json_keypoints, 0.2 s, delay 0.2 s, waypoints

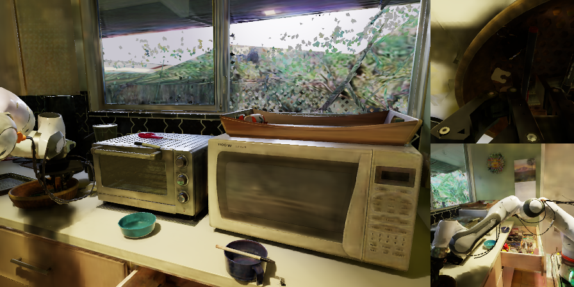R 673 500 47, 18 33 -93, -89 46 -1, 24. Camera 52 -625 438, 85 49 -19, 50 -87 -1
{"arm": {"points": [651.5, 460.3, 158.3, 692.5, 490.4, 47.5, 653.8, 510.3, 47.1]}}

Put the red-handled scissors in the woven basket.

{"arm": {"points": [647.1, 447.0, 222.1, 686.7, 477.2, 110.8, 648.0, 497.3, 111.1]}}
